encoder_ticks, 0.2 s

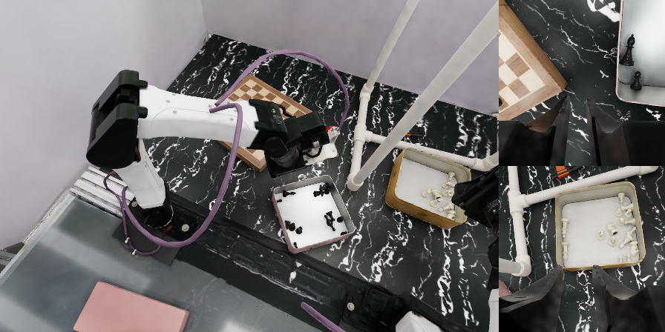R joints -9 42 45 -30 -9 6, 266 -320 229, 89 -1 -45, -8 -99 -15, 30. L joints -54 92 69 -46 -14 4, 227 58 104, 40 -16 -90, -77 -59 -24, 16. Camera -120 -10 712, 45 20 -87, 42 -91 1
1941,2523,2557,1706,1943,2121,30,1435,3099,2834,1530,1891,2097,16

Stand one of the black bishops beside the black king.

1937,2521,2563,1714,1942,2130,29,1359,3233,3007,1360,1896,2110,15
